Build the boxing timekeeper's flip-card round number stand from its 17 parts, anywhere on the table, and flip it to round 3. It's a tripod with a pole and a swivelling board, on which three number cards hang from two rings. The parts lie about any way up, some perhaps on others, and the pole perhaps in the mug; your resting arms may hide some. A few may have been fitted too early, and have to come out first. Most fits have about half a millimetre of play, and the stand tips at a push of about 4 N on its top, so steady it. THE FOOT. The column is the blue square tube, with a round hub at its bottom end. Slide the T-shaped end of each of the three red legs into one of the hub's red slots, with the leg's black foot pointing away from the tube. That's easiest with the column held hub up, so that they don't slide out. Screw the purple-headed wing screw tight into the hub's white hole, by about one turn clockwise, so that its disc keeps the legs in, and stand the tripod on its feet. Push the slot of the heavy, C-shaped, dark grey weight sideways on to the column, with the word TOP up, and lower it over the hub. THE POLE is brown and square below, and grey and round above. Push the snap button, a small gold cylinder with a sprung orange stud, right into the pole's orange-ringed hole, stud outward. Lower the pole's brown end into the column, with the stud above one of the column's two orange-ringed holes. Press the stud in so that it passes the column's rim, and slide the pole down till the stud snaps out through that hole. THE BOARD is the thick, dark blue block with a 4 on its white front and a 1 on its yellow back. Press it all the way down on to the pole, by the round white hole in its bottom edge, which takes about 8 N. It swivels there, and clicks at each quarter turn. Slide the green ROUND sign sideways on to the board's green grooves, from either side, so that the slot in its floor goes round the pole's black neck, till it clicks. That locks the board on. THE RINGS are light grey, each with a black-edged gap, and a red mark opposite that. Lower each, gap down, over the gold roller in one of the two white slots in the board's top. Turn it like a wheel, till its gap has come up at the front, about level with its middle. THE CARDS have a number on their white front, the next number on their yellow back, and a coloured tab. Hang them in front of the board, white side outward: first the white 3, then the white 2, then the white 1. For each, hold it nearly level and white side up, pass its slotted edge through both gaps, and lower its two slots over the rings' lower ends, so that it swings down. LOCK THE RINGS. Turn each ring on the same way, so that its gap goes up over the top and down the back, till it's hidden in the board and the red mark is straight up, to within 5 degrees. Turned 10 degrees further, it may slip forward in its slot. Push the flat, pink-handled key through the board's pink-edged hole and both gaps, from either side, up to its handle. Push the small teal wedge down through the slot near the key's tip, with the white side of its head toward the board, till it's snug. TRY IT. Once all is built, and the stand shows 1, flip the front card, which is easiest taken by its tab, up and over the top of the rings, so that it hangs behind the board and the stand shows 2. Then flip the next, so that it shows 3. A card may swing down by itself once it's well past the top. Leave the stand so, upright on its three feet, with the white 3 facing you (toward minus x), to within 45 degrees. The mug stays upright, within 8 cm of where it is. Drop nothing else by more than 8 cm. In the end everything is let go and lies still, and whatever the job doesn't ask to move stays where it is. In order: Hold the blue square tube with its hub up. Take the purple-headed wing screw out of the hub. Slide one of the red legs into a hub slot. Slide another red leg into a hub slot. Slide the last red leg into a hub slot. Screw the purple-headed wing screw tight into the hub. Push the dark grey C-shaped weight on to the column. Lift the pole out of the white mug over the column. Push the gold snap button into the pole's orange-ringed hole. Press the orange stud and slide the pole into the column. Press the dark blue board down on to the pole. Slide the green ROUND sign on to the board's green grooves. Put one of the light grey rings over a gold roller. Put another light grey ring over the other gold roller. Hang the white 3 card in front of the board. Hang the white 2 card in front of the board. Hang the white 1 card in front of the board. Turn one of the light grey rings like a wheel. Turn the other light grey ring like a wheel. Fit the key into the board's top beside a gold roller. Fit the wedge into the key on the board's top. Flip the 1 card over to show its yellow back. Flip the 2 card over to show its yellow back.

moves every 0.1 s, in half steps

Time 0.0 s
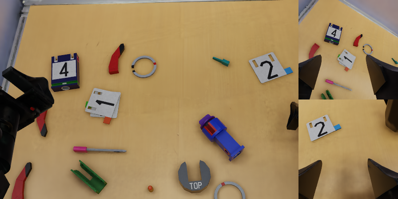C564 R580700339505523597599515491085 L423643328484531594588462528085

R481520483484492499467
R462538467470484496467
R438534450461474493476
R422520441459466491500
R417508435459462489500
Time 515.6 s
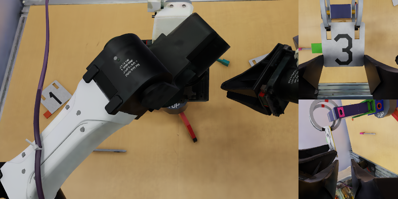C564 R521642323429546554540589477024 L495641325504578563600499495076

L495494512508496499490
L495492510506496500490
L494486506506498498490
L494486502
L494488502
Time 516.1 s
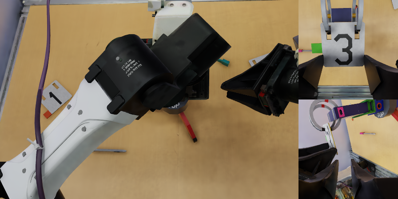C564 R521642323429546554540589477024 L495640326503576565600499496076

L494492500
hold
L500508500
L502508500
L502508500
L502508500
L504508498
L504508498
L504506500
L502506500
L502506500
L510502505506500498490
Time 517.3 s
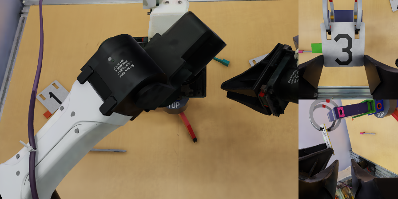C564 R521642323429546554540589477024 L494639327503575566600498497076

L517500511514502497490
L517502511522500495490
L513490507529500490490
L508476501535500486490
L510466501539500483490
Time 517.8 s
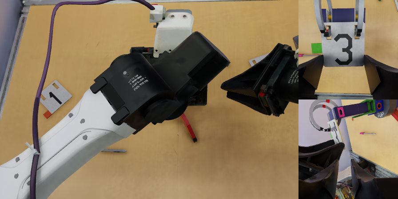C564 R521642323429546554540589477024 L494646327501571571600502497076

L513464507543500483490
L517470513545498485490
L517476515551498485490
L517474515555496484490
L515474513559496484490
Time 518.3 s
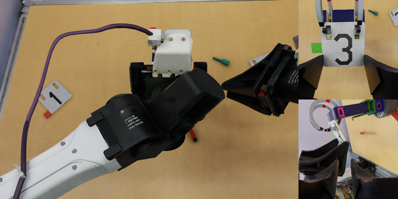C564 R521642323429546554540589477024 L494649327503553585600501496076

L515466513559496482490
L515466511559496482490
L513468511555498482490
L513468509553498482490
L511466509549498481490
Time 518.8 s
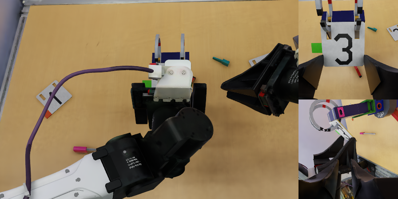C564 R521642323429546554540589477024 L494654328504528596600501496075

L511462509547498481490
L511460507543500481490
L508464503539500481490
L508468501537502483490
L508474499531502486490
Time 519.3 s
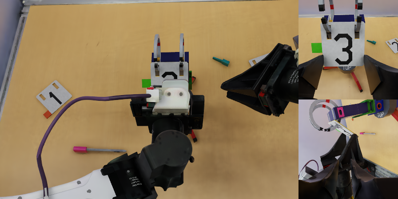C564 R521642323429546554540589477024 L494655330504507600600499496076

L508484499525502490490
L510488499518502493490
L510496497512502495490
L510500497508502497490
L510508495504502500490
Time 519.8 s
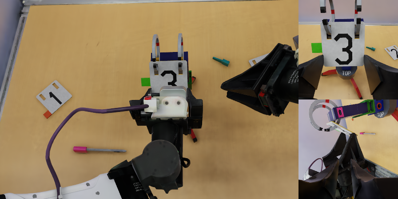C564 R521642323429546554540589477024 L493655330504499600600497496076

L510514495
L510512495
L510512495
L510508495
L510508495
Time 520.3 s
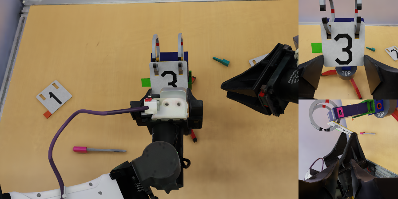C564 R521642323429546554540589477024 L493655330503498600600497497076

L510508495
L510508495
L508508495
L508506495
L508500497
L506498498
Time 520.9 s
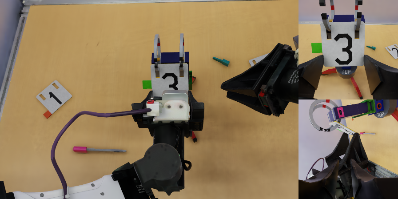C564 R521642323429546554540589477024 L494657330504498600600498496076

L504498500
hold
hold
hold
L502498500500502502514
L502498500500502502510
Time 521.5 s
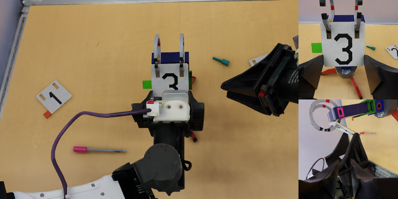C564 R521642323429546554540589477024 L494657330504498600600498496079

L502498500500502500508
hold
hold
hold
hold
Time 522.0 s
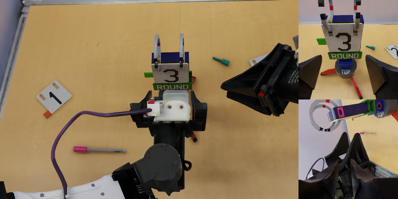C564 R521642323429546554540589477024 L494657330504498600600498496083

hold
hold
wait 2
R517516519517496487540 L493500480500496500500
R535532538534494474540 L487500459500494500500
R558560560551492454540 L490508437498498498460
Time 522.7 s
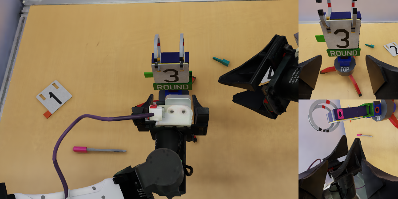C564 R523643324430545556545588485065 L495658326506499600600499494078

R580584579560492442522 L491510424496502496460
R592606586560490432518 L478508435487512479460
R598614588557490426508 L464510448475524464479
R602608587557488424500 L452506469463528450483
R602602585555488422500 L455506481452532443493
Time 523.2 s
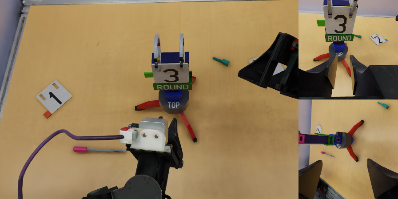C564 R540660339446550568575565512084 L491655315520505598596480481025

R602596585553486420500 L460512495442530440500
R602594587549488419500 L464524498432530440500
R596598588545488421500 L470516498426526437500
R592600588539490425500 L476494498425524433500
R578606587532492434500 L480474497425518427500
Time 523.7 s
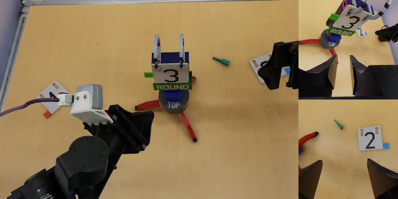C564 R557679354463553576593522529084 L480654318537527589578439486025

R568608586526494442500 L482468497425516425500
R541602573517494459500 L478466497427510425500
R518594561510496473500 L478462499429506425500
R505574542505498486500 L480462501439502434500
R494554532504498494500 L482460505448500441500
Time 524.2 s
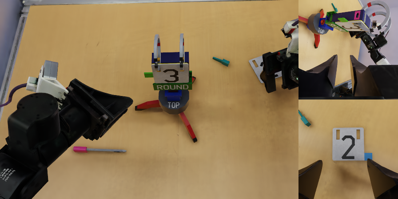C564 R562701364472559576594503533084 L471649321550542576546413518025

R496520526508500497500 L483466511463498454500
R494498522510500499500 L479468517474494466500
R493486519510500499500 L487472515486496477500
R495486514510500499500 L495472510495498486500
R495488512508498499500 L501474508501500492500
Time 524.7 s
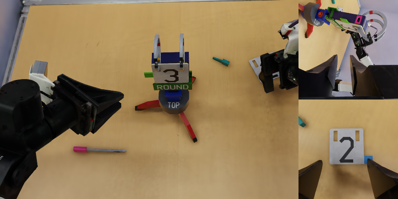C564 R562703366472558577594502533084 L468648323555546570531411533025

R495490510506498500500 L499474510504498494500
R494494506 L497474512506496496500
R496496504 L497474512506496496500
L497476512506496498500
L497484510
